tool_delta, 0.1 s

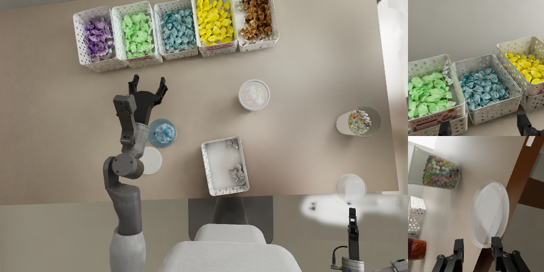R 388 820 -231, 10 27 96, 38 88 -29, 31. L -231 669 172, 12 27 96, 99 -2 -12, 72. Camera 860, -11 99 2, 99 11 0

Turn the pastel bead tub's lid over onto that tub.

R498502500501500503499
